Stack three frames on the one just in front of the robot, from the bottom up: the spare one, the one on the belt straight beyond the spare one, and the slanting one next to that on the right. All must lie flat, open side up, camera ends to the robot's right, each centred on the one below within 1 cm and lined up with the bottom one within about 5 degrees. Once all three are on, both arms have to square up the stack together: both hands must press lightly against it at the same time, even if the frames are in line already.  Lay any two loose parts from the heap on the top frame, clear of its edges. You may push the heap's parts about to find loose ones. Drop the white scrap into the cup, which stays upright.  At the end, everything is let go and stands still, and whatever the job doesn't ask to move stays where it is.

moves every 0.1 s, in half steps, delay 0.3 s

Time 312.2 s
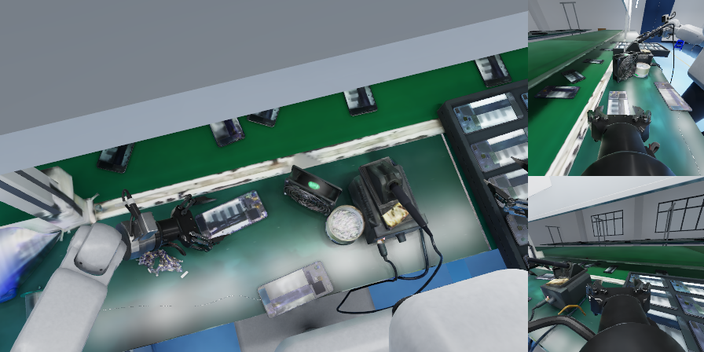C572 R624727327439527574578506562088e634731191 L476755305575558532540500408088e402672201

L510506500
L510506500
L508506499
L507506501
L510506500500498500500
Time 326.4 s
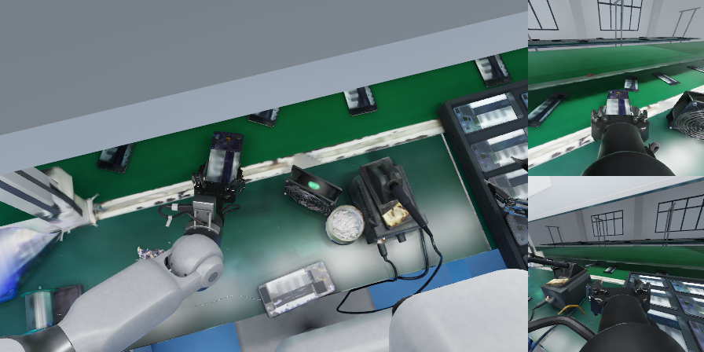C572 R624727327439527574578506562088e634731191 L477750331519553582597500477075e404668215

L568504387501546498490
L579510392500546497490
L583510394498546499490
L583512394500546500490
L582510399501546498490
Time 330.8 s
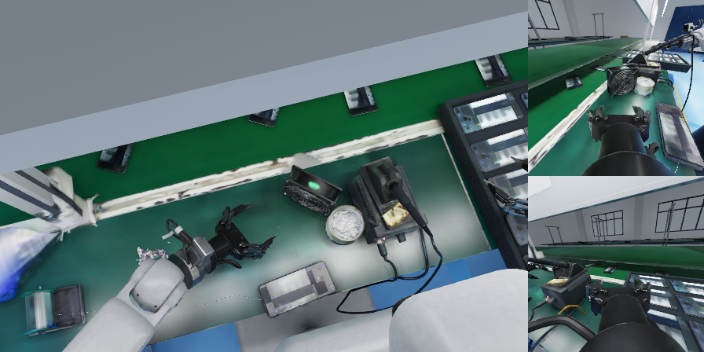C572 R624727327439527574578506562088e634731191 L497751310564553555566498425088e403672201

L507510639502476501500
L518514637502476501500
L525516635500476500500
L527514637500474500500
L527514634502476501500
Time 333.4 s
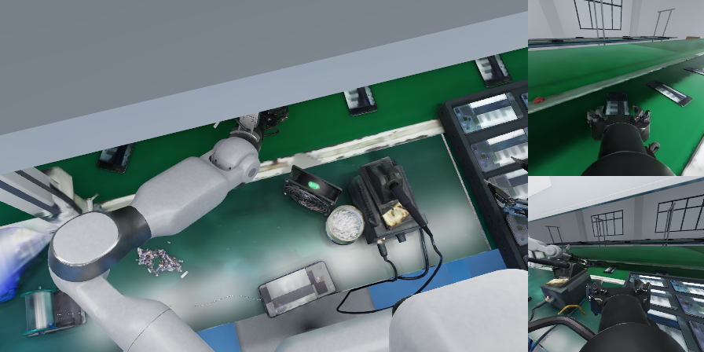C572 R624727327439527574578506562088e634731191 L504761389526553580595499469088e425676272

L498506499
hold
hold
hold
hold
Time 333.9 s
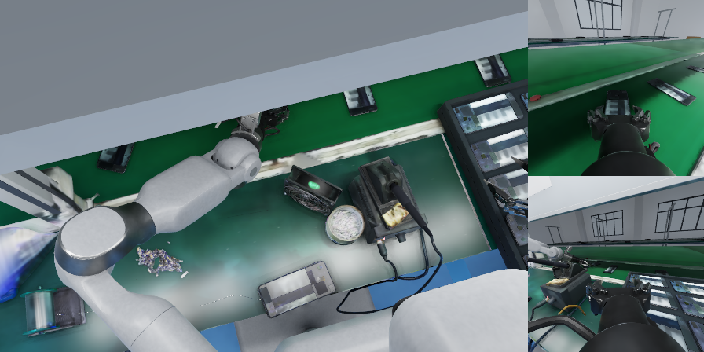C572 R624727327439527574578506562088e634731191 L504763390527553580595499469088e426676274

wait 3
R494496501498496499460 L500498500499498502460
R490492502500494497460 L500498500499498502460
R478480505499486494463 L503500500500500500460
R468470507498480493482e568450518 L500500500500500500460
R456456513496472489492e596426535 L500488500500500500460
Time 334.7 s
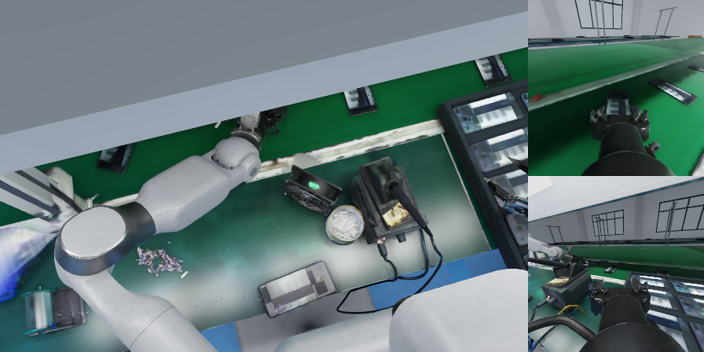C572 R623726327437528573577505564058e638729193 L504763390526554580595500470075e426676274

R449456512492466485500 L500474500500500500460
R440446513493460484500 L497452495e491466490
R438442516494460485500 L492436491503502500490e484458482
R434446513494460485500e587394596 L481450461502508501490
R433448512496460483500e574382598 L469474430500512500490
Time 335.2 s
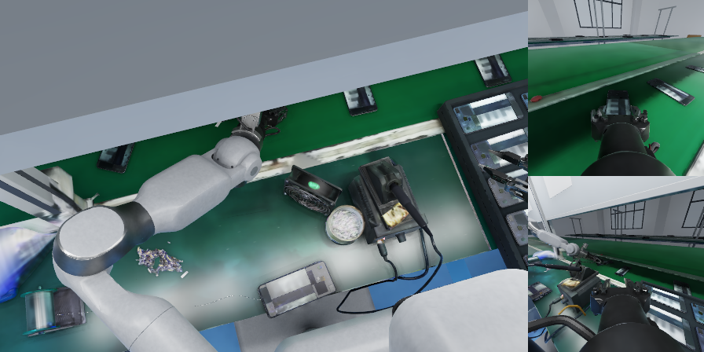C572 R611715330423538552556502583040e656715205 L504759389526554580595499469075e424673271

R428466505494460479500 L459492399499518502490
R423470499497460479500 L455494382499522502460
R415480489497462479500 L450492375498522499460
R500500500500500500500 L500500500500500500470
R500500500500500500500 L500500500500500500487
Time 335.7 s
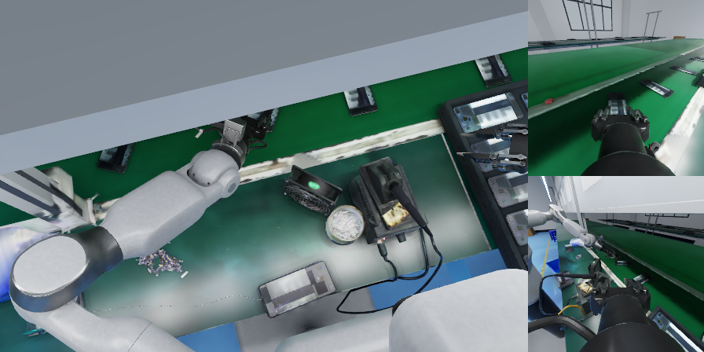C572 R592703332417552519522499597040e672695229 L497751370537553576590500456031e415667259

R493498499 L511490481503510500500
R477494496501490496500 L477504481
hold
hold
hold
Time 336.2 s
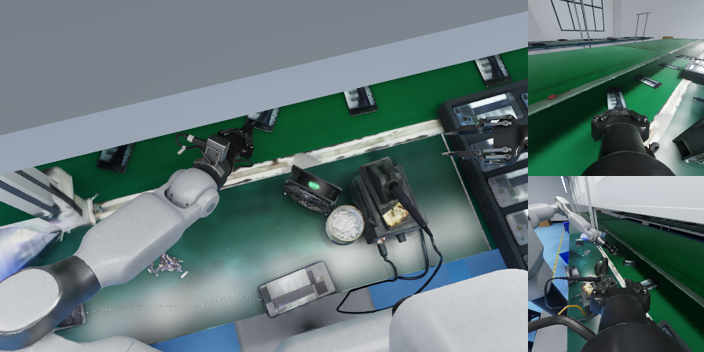C572 R587702331418556513516499599040e674689238 L494751364541553574588500452000e410665249

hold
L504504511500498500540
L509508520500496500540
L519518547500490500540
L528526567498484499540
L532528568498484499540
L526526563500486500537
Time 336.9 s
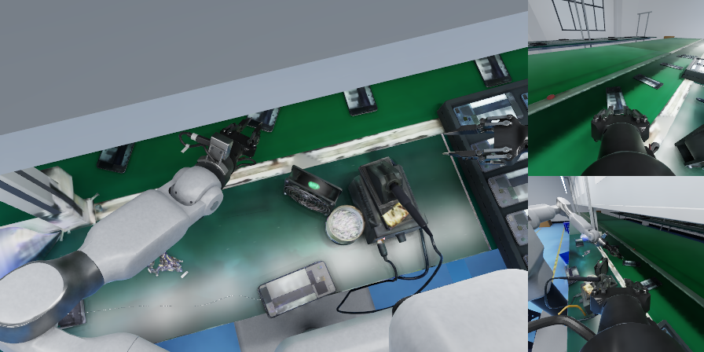C572 R587702331418555513515499599040e674689238 L496753368537553576590500456040e412666254

L515520544500490500521
L510512529500494500509
L500504516
L501500506
hold
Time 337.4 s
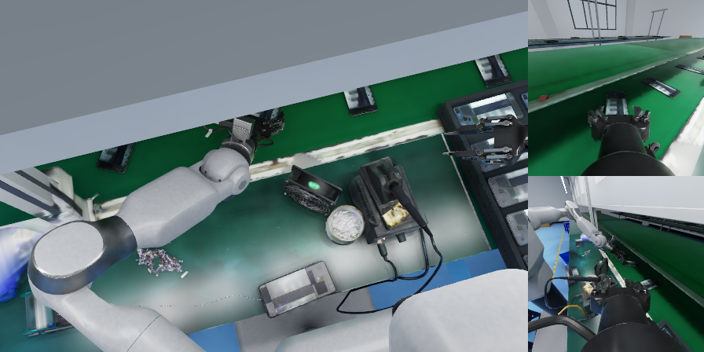C572 R587702331418555513515499599040e674689238 L502758381530554579594500465087e420670267

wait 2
L501508508
L502514517498496499500
L504520517
L504520514
L501520508
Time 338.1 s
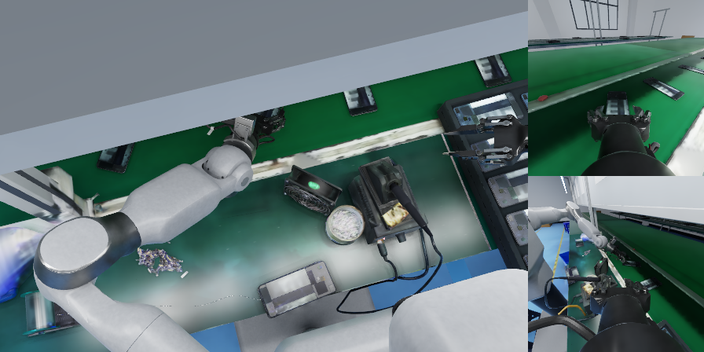C572 R587702331418555513515499599040e674689238 L502760383529554579594499466087e422672269

L501518506
L500512503
L500508500
hold
hold
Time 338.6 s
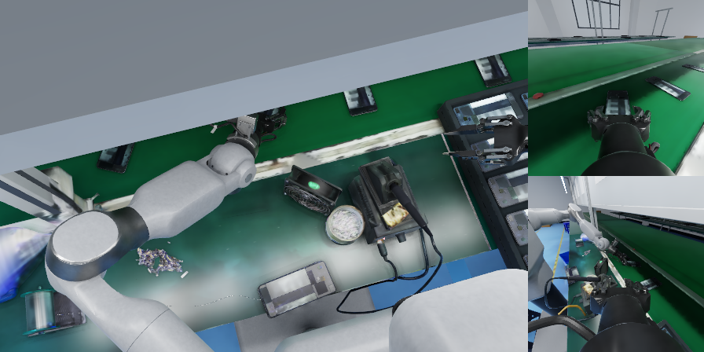C572 R587702331418555513515499599040e674689238 L503763386528554579594499467087e424674272

hold
R496502499 L498502499500500500460
R493502496500498497500 L498502499500500500460
R484502494499494494500 L500504497499500502460
R475502492501492493500 L500504497499500502460
R463504488500488490500e505464525 L500490497500500500460
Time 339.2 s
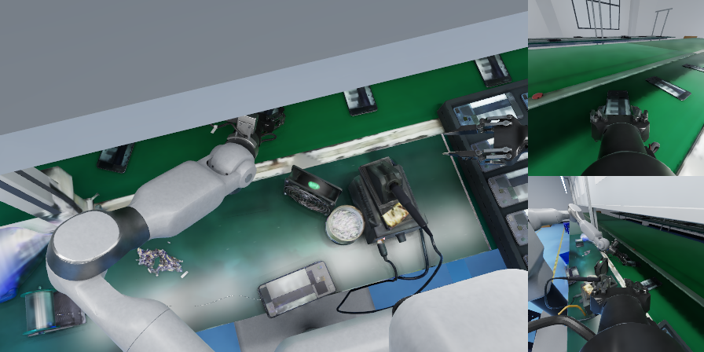C572 R587702331418555513515499599040e674688239 L503763386528553580594499467075e424674272

R456506487500486490500e504460532 L500476497500500500460
R446510481500480487500 L498452493
R441510480500478484500 L494432492503502500490
R434510479501476483500 L485440462503510500490
R433510478501476483500 L478460430503514500490
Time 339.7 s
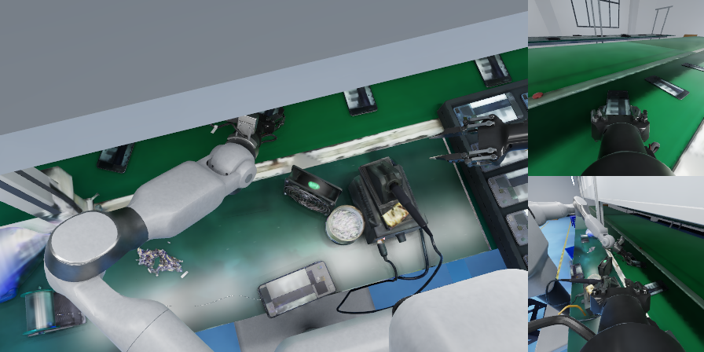C572 R578703329421562504504498600040e674682247 L503761384528555578594499467075e422672269

R431510477501476483500 L466478397501518498490
R431510477501476483500 L466480378501524498490
R436514473503478481500 L460478376501524498490
R438516472503478481500 L460478376501522498490
R441520464503478481500 L462478377503522500490
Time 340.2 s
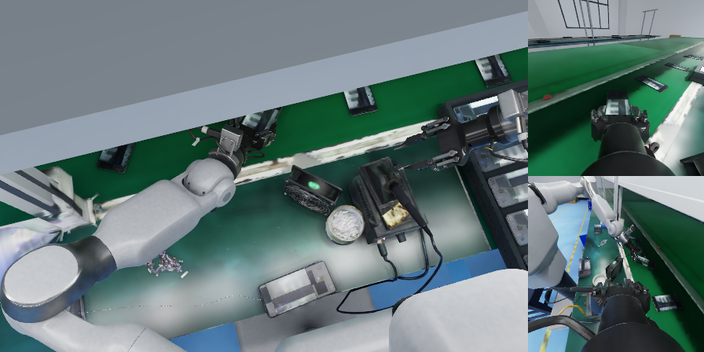C572 R561705323432572489482498598040e671672265 L497753364540554574588499453075e412666250

R445524460504480480500 L463478376503522500490
R456528450505484478500 L477482374501524498490
R462530445506484477500 L488484373501524498490
R470532442507488480500e470450533 L511488377501524498490
R477536440508490481500e470418514 L532492381501524498490
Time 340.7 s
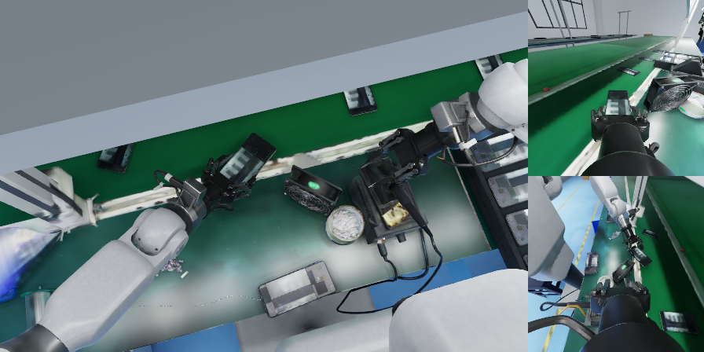C572 R547710314449584480466501594040e663661281 L488750330556555563575499434075e403667215

R490538440508492481500 L555498384504524498490
R498536443508494481500 L565502390504524498490
R501532452507498482500e464404483 L575504388501524498490
R503530456507498485500e462410484 L575504391501524498490
R504526461506496487500 L575506394500524497490
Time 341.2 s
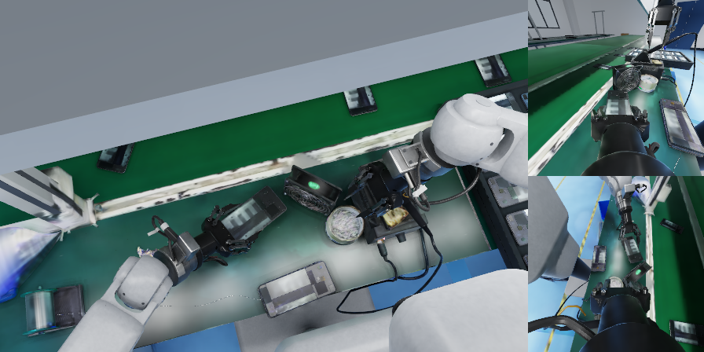C572 R541718300464592482460502591040e655645286 L496751298568555548558500419075e405674187

R505524465505496488500 L570506397500522497490
R502518476505498491500e469450490 L557504415501518498490
R502516478504498493500e470450486 L548502433501514498490
R502510486 L533500457501510498490
R503508490 L520498473
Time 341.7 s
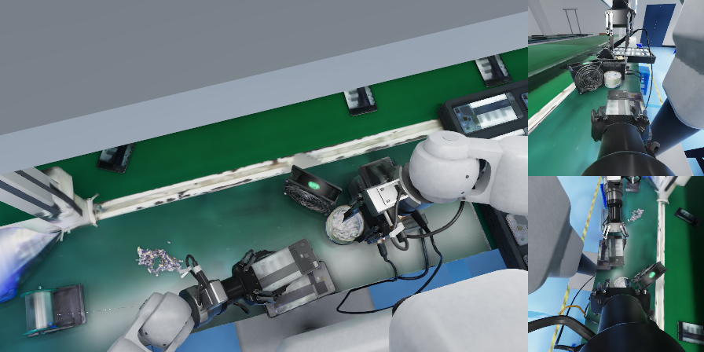C572 R541724291474596486459502591040e647628283 L513754271577554534540499409075e410677176

R501504496e486476488 L509496489
R503502497e486476488 L504496498
R504502501 L500496503
L500496503
L499496504
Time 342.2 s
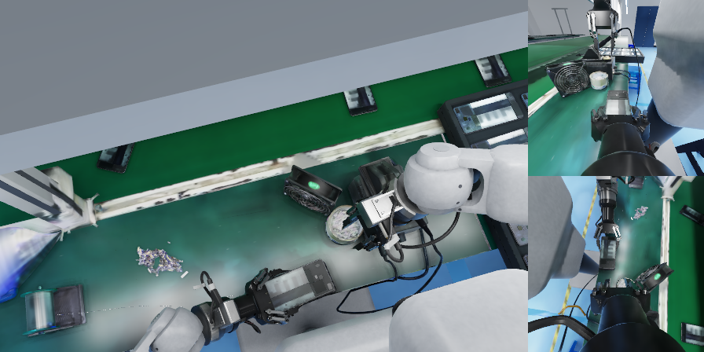C572 R541725289476596487458502591040e644622281 L518754264579554530536499407075e411676173

L499496504
L499498504
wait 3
L503508500
L504516498
L504522493
L502520494
L501512496
L501506496
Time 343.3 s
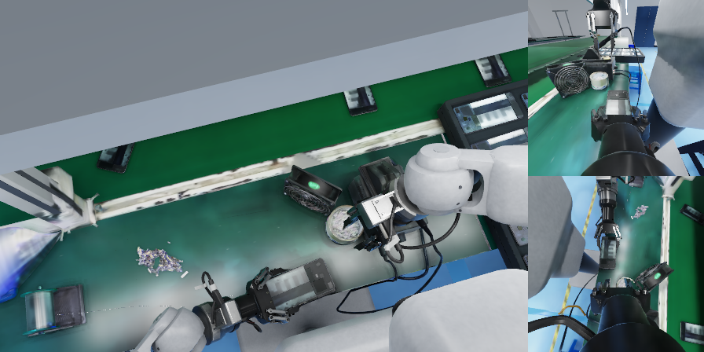C572 R541725289476596487458502591040e643621281 L518756265579554531536500407075e410676174

L501504496
L501502496
L501502496
L501504496
L501502496
hold
R499508494503502497500 L500502497500500500514
R498516490502502494500 L500502497500500500514
R497534472503502490500e445452504 L492500494500500500512
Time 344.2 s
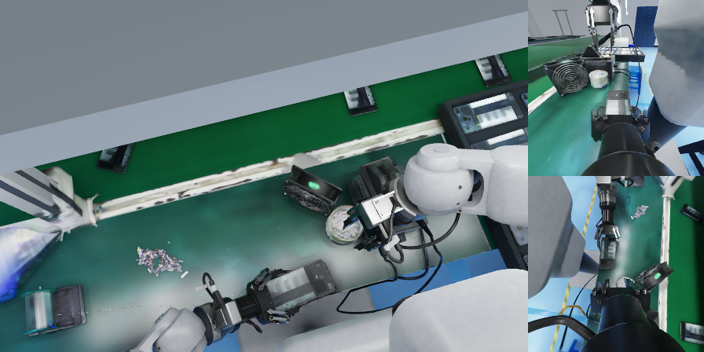C572 R541725289476596487458502591040e641619281 L518757264579553531537500407075e410676175

R495548462505502488500e420438506 L481494495
R501570449507502482500 L456490490500500503500
R499584442508504478500 L436488483
R502588444505502481500e347464547 L419494482500496510500
R500584459503500487500e350474534 L409502479498496514500
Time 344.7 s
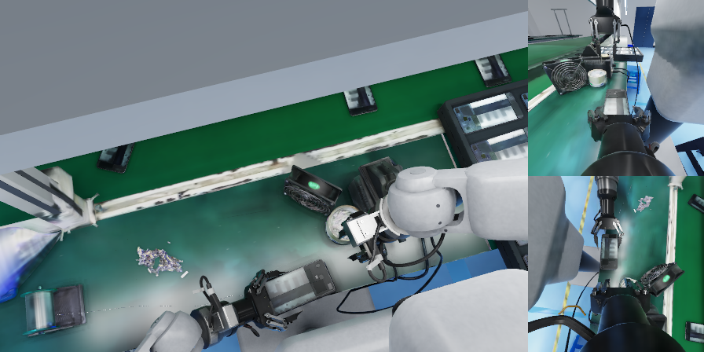C572 R539735284484598493462500592040e626611284 L515756261579554529535499406088e414676168

R504568480501500493500 L423504483498498512500
R502556488 L435510488499498507500
R499538494e437498507 L458508491
R501524496e444488492 L470508496e517504483
R502510504 L486502501e510506491
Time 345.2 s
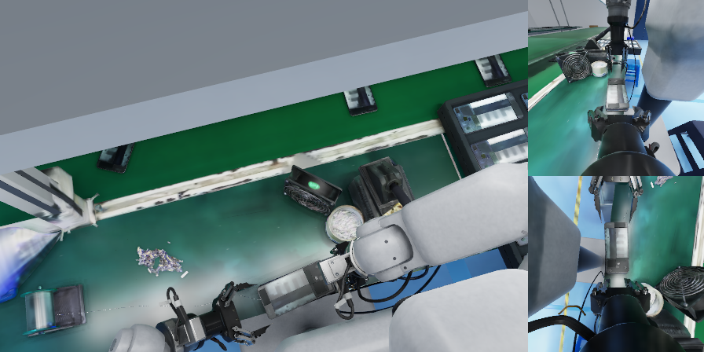C572 R539754275493600496463501593040e598606293 L497757254575560528535499406088e426676152

R497502503 L493500505
hold
hold
hold
hold
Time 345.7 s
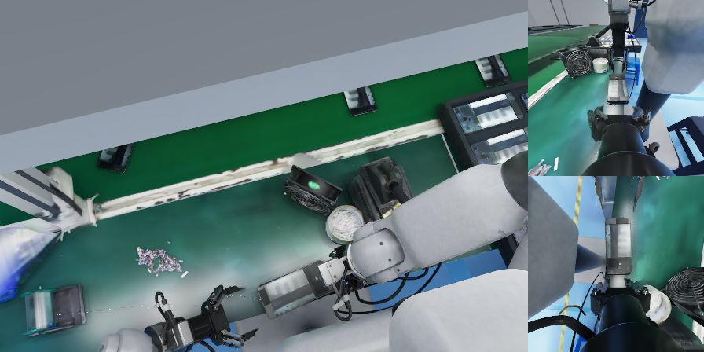C572 R539757275493600496463502593040e590606294 L493758254574561528536500407088e429677150

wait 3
R497502500 L502500501500498500460
R493504499 L503500503502498501460
R491504498498502499500 L506500502502498501463
R493502499 L506500499500498500482
R494500501 L507500501498500499493
R494500498 L509500502
R494500498 L510500503
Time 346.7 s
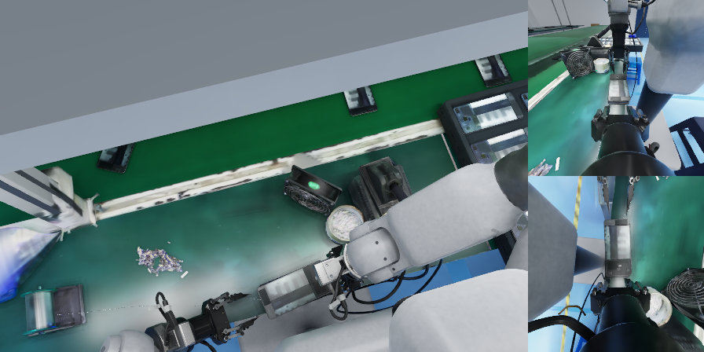C572 R537758274494600495464502593040e589607295 L494758254574561530537501407043e429677149

R493500499 L510498503
R494500501 L509498502
R494500501 L509498502
R493500499 L507500501
R493500499 L506500502
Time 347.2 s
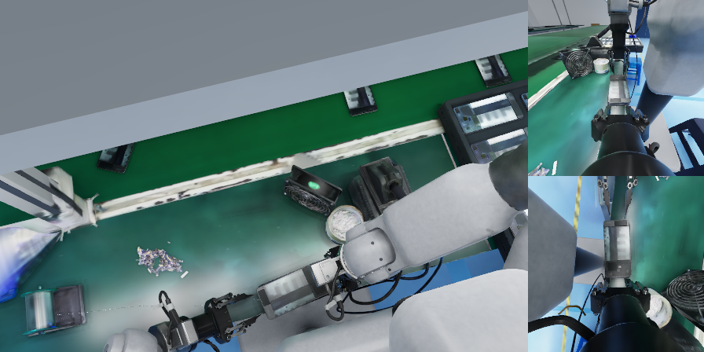C572 R537758274495600495464503593040e587607295 L495758255574561529537500407042e428677150

R493500499 L506500502
R494498501 L506498502
R500500500 L500500500
hold
hold
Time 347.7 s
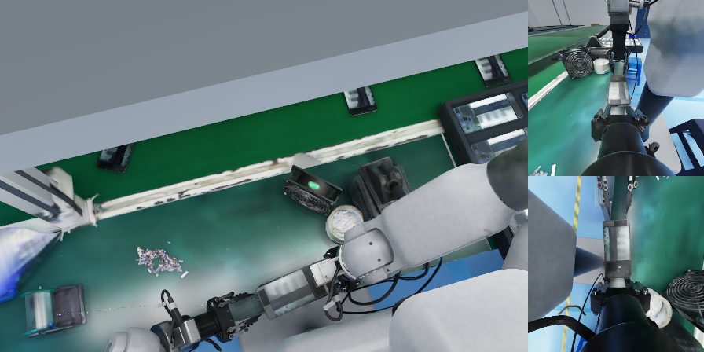C572 R537758274495600495464503593040e587607295 L496758255574561529537500407042e428677151

hold
L503500500
R496500499 L504500501
hold
hold
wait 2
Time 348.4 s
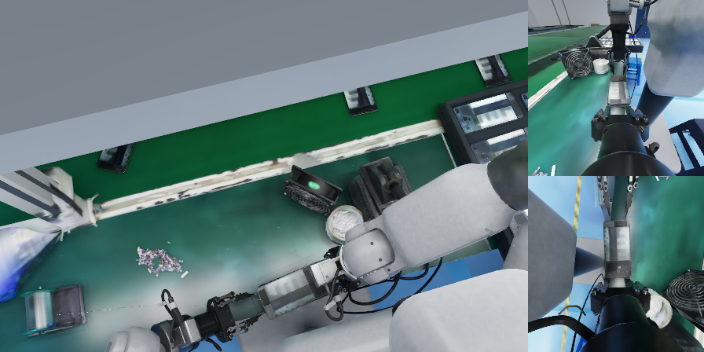C572 R537758274494600495464503593040e587607295 L496758255574561529537500407042e427677151

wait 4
R497496500 L501498498
R497494500 L503498497
R497494500 L504498498
R496496502 L504498498
R496496502 L506498499
R496498502 L506498499
R496498502 L507498498
L508498499
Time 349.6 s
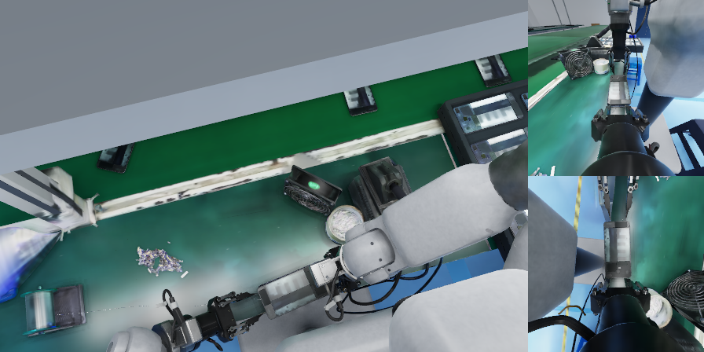C572 R537758274495600495464503593040e587607295 L496758256574561530537500407042e427677151

L508498499
R500500500 L500500500
hold
hold
hold
L503500500
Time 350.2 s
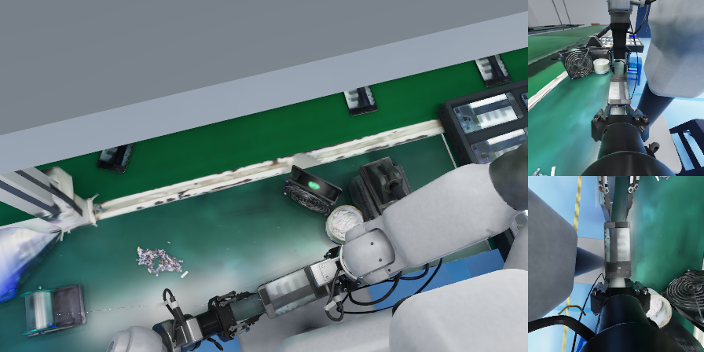C572 R537757274495600495464503593040e589606294 L496758256574561529537500407042e427677151

R497500500
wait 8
R506492502 L495496496
R513484506 L488492495
R515448510 L481476497500500503500
R515418510498500499500e574446411 L476466501
R510394542497496513500e632462397 L459470512499508507500
R514384574495492522500 L437484523497516513500
R513386597491498529500 L408490538498522522500
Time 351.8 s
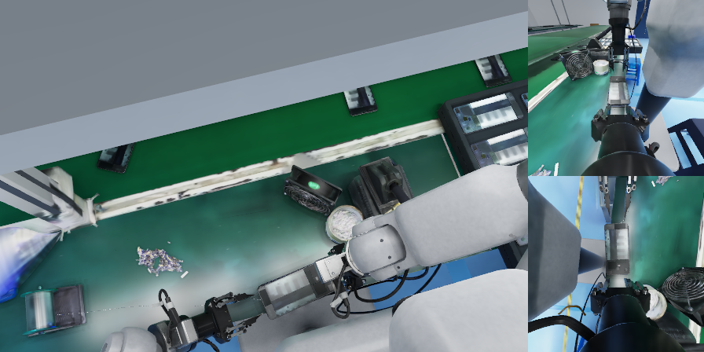C572 R538747274493600493463504593040e602604287 L494754255574561528536499407042e427677152

R510394607489500532500 L393488544498526522500
R510408620486506535500e600556479 L384494549499528523500
R509416630485510537500e576560503 L383500551500528526500
R539426628486518535500 L384508549500528526500
R561434624486524538500 L385514550501528524500
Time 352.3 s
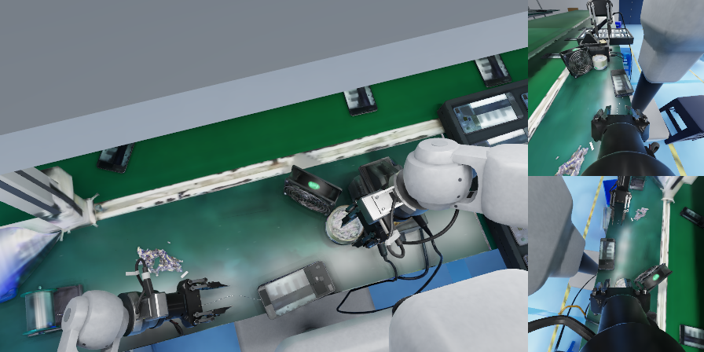C572 R540720296468593483456502590040e637611270 L473751261568572510514500401042e416677166

R594452599489532535500 L395520545501524521500
R620466581492538532500 L407520540500520518500
R628474559493538530500e607670412 L425518531500516516500
R630478551494538529500e568614403 L438514524500514513500
R605478540497532526500 L459510515501510508500
